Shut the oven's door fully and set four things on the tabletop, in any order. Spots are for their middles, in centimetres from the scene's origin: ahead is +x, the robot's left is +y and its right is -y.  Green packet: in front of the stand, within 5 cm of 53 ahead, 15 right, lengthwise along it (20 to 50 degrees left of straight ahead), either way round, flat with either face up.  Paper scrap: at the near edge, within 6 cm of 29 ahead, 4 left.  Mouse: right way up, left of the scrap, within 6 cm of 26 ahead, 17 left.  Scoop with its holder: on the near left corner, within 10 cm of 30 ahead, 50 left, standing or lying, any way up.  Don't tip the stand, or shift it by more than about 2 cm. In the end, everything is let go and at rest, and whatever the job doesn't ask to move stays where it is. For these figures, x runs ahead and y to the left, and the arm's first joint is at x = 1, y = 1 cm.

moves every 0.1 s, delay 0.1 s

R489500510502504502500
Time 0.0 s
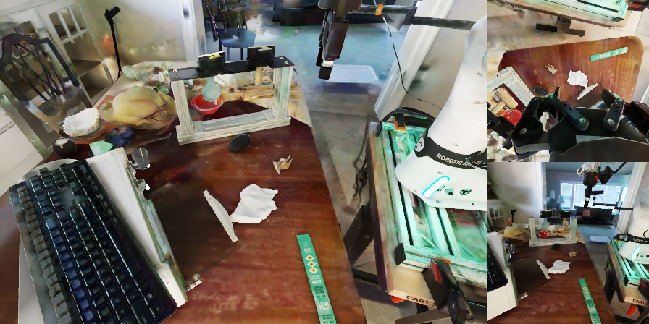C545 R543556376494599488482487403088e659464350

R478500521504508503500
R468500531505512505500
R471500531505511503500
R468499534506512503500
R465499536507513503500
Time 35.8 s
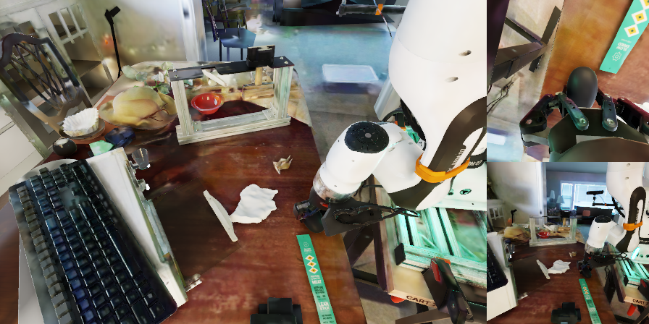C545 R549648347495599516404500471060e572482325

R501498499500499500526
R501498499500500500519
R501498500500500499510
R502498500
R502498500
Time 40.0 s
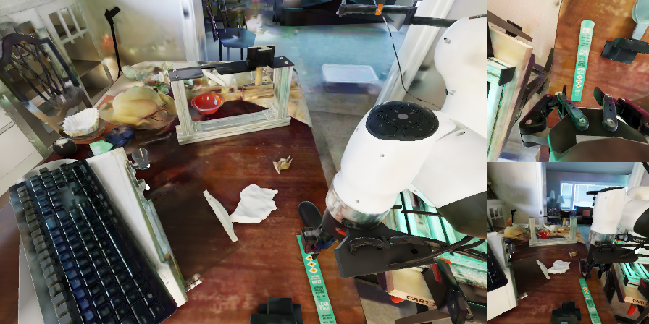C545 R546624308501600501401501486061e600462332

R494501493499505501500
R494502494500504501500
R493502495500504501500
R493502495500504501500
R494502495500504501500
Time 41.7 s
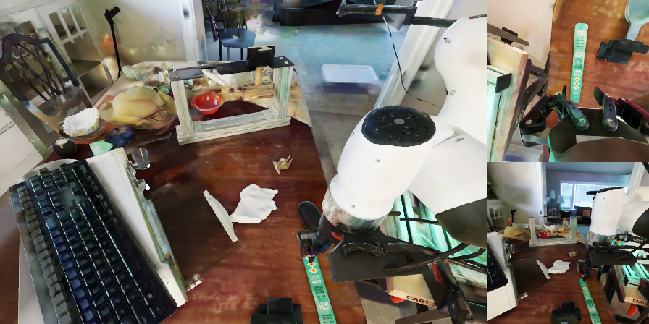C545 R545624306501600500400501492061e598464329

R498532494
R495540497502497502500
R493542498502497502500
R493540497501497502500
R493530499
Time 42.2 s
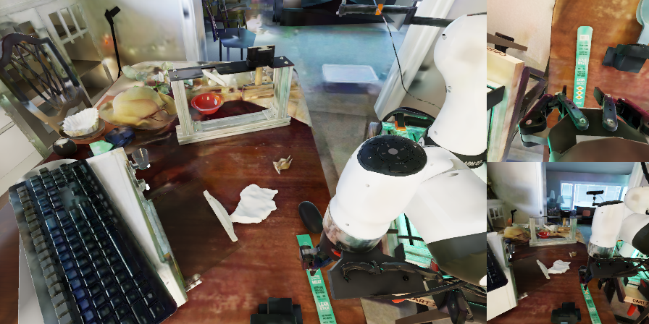C545 R546636303502600499400502492061e592471321

R492526499
R492521499
R493519499
R494517500
R494515501
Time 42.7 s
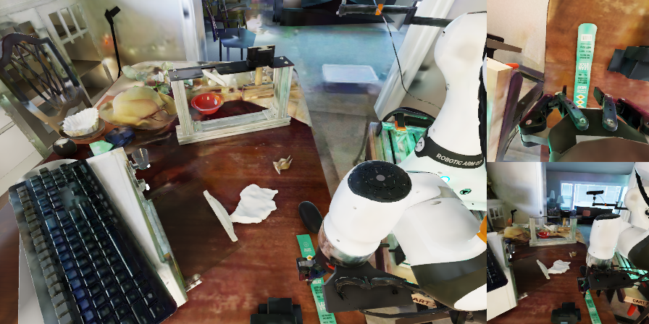C545 R546644301502600499400502492061e585477317

R494514501
R494512501
R494512501
R495511502
R495508503
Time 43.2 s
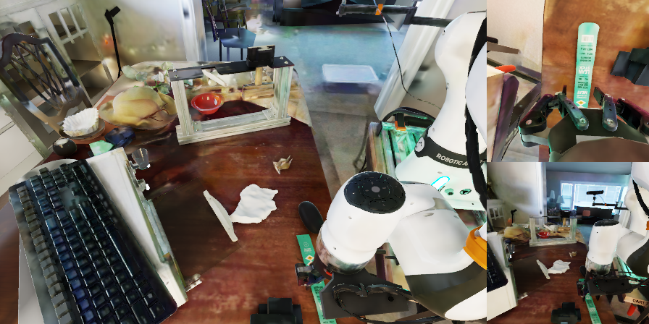C545 R546648300502600499400502492061e581481315

R495505504
R495503504
R495502504
R496501503
R497501503
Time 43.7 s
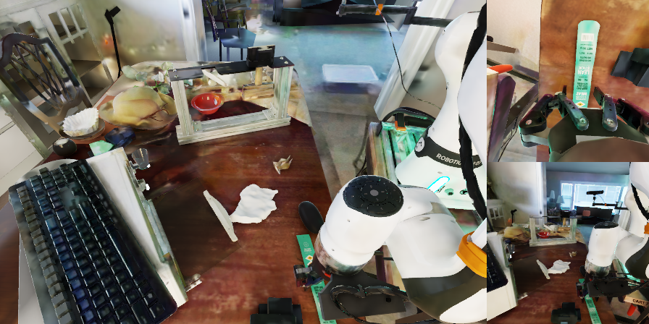C545 R545649301501600499400501491061e580482315

R499500501
R500500500
hold
hold
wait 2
R500500500501501500460
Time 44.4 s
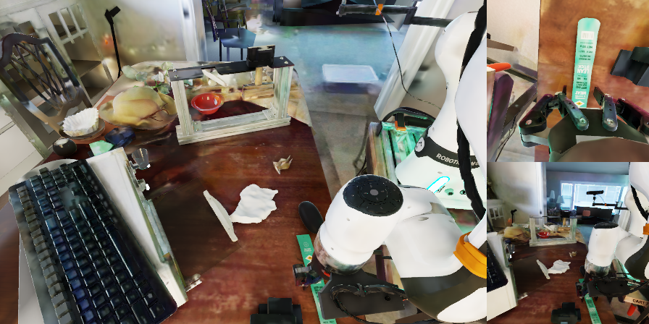C545 R545649301500600500400500490061e580482315

R500500500501501500460
R500500500501501500460
R500500500501501500460
R501500500500501500461
R501500500500501499469
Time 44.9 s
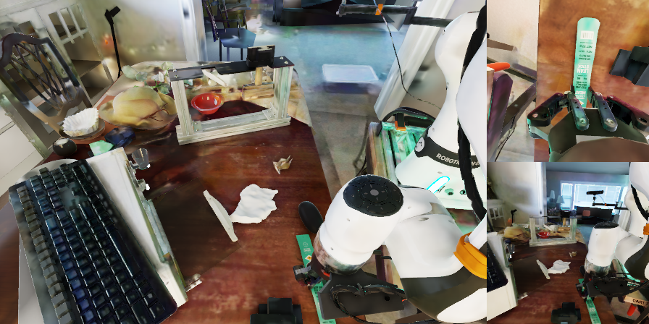C545 R544649301500600500401500490030e580482315

R501500500500501499470
R501500500500501499470
hold
hold
hold
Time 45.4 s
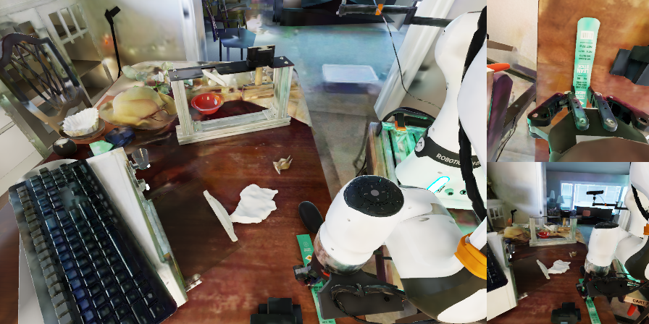C545 R544649301500600500400500491030e580482314

hold
hold
hold
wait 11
R501477501500499500490
R501455503
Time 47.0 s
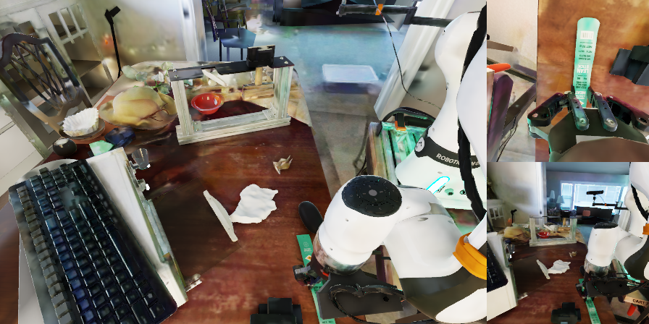C545 R544649301501600500400501491030e582480315

R496447516501493500490
R493444527501488500490
R493456540501484499490
R491470549501483499490
R491481547500483499490
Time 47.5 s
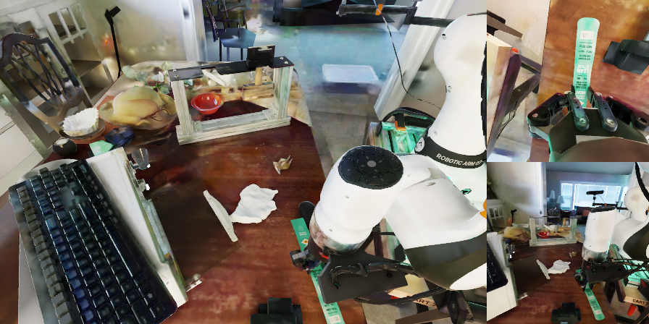C545 R542636308503600504402503480030e590473319

R489488547501481499490
R487491546501480499490
R485491544501480500490
R484491544500480500490
R483491545500479500490
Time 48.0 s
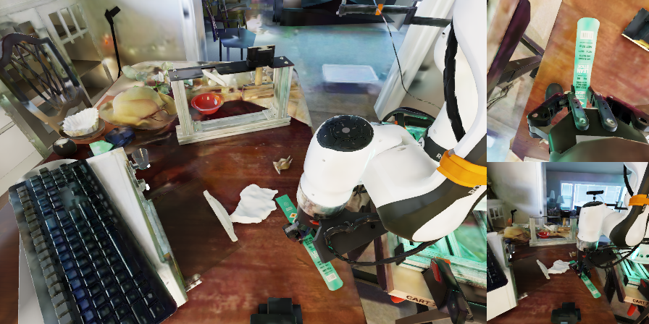C545 R539634327505599509410508457030e588470326

R483491543500480500490
R482491545500479500490
R482491545500478500490
R482492543500479500490
R482492544500479501490
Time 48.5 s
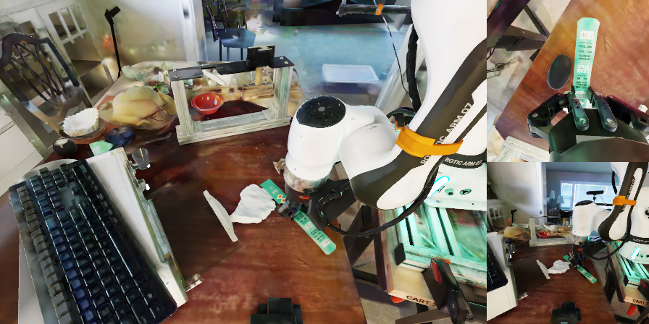C545 R535634342506599513421513439030e584470331

R481493545500479501490
R481493543500479501490
R479494545501479502490
R477494546501478502490
R476495544501479503490
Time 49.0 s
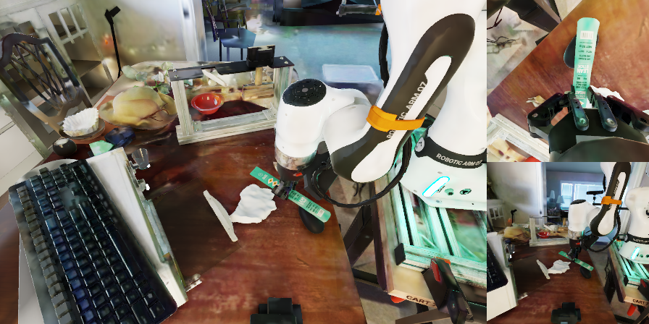C545 R532633359507598516438517423030e580470337

R474496545501478502490
R473497547502477502490
R473498546502478503490
R472499548503478503490
R473500549503478502490
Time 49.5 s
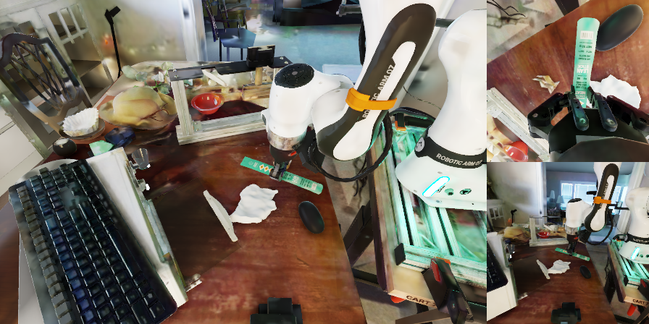C545 R528631376505598519460520410030e577470345

R473500548503478502490
R473500549503478502490
R472500550503477502490
R473500547503478502490
R473500548503477502490
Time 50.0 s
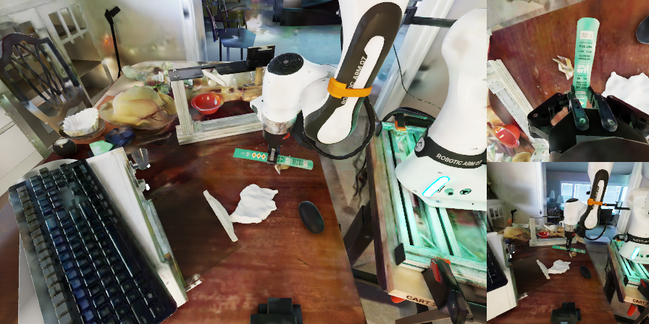C545 R524631394503597523483524404030e572472352

R472500548503477502490
R473501545502478503490
R472502545502477503490
R472504546502477502490
R473505542502479502490
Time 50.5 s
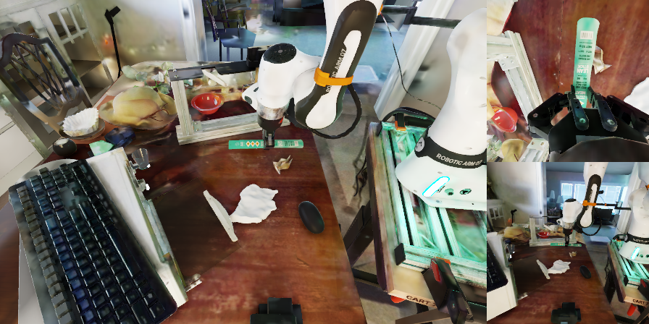C545 R520631409500596526504526404030e569474359

R473512541502480502490
R473518539502481503490
R475520533501483503490
R478525525501488504490
R479527517500491504490
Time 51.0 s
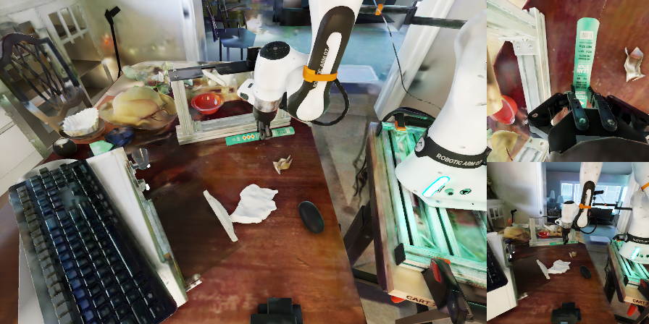C545 R516635425497596528524528407030e564480369

R481527510500493504490
R481524507499494504490
R483518505499495505490
R483514505499495505490
R485511506499495505490
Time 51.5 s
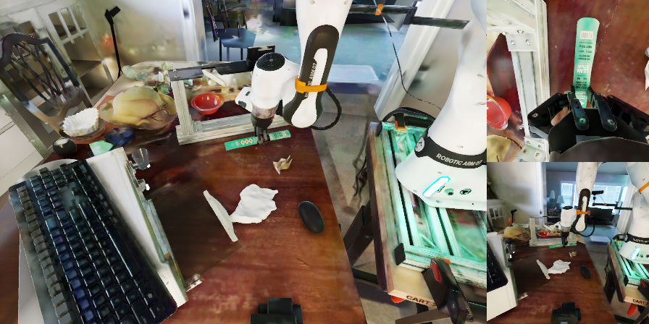C545 R515642427497596529526528408030e559487372

R485511505499496505490
R485511505499496505490
R486510504499496505490
R486509503499496505490
R486509503499496505490
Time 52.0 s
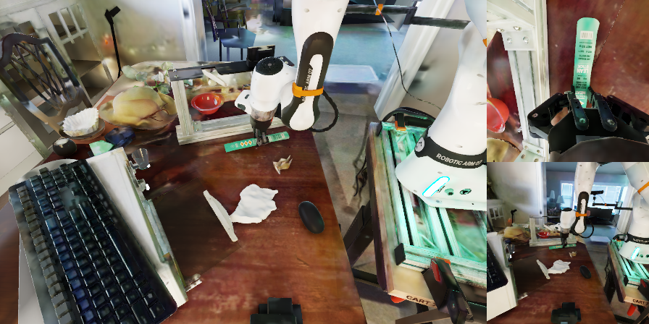C545 R514645429497596529527528408030e557489373

R486506502499496505490
R486505501499496505490
R487503501499496505490
R488503500499496505490
R488503500499496505490
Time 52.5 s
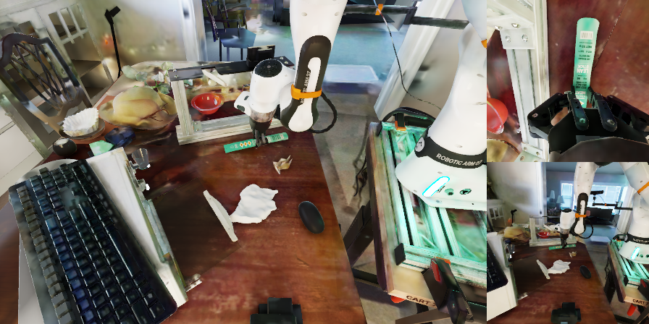C545 R513646429497596529527529408030e556491374

R489503500499496505490
R490502501499497504490
R493501501499498503490
R496500501500499502528
R498499500500500501528
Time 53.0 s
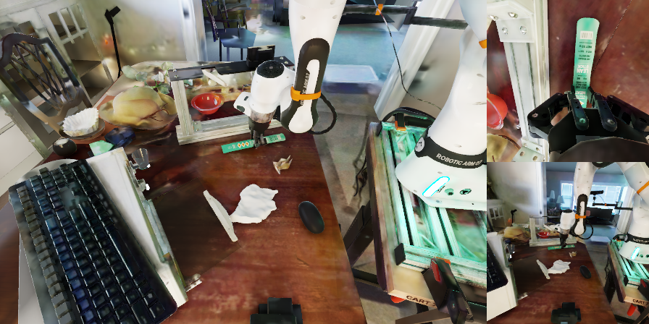C545 R511647430492596528529529409030e556492375

R499499499500500500528
R500499499500500500520
R501499499500500500511
hold
hold
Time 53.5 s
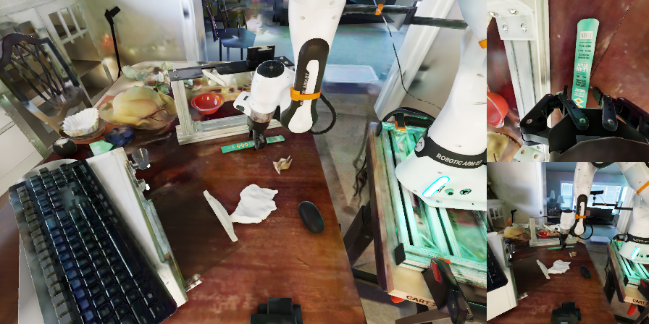C545 R510647430491596528529529409058e556492375

hold
hold
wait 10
R502479494
R504459488
R512448479498499498510
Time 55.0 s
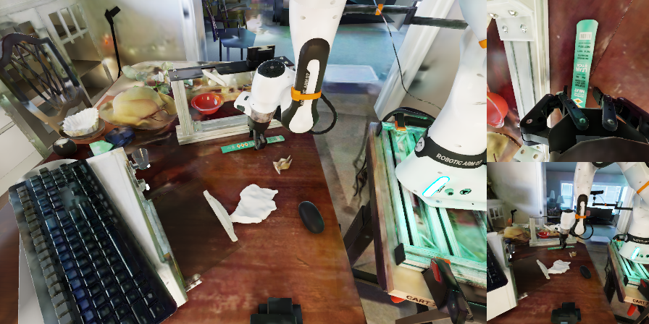C545 R510646429491596528529529409058e557491375

R521444471496498497510
R533455465493496494507
R540467462490494493500
R538478466490494494500
R539486469490493494500
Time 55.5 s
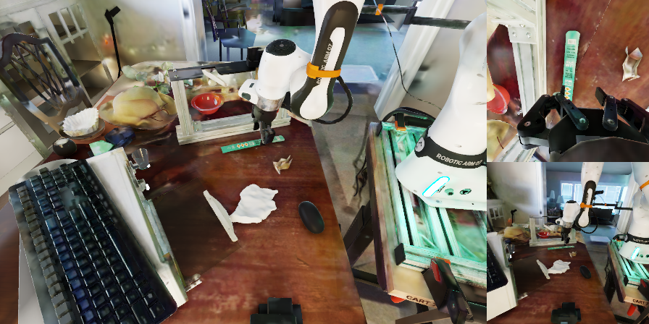C545 R517632417492598520534522408067e569476374

R539490472490493494500
R538493473491493493500
R529493480493495494500
R524493484494496495500
R520493486495496496500
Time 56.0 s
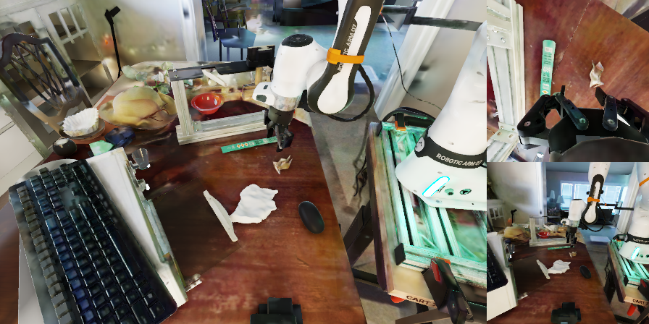C545 R528631407495599510542511410067e578470379

R519494487495497496500
R518495489495498496500
R515495491496498496500
R513494494497499497500
R511494495497499497500
